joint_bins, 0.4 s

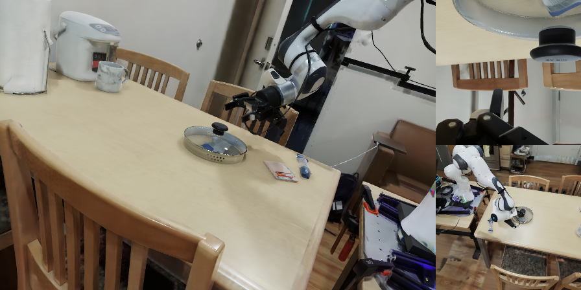R joints -42 36 10 -115 72 117 -147, 580 -128 120, 48 75 -45, -85 53 -2, 90. Camera 295 729 363, 31 -88 -37, -87 -42 27

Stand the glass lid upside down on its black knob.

125 129 131 129 125 129 130 255
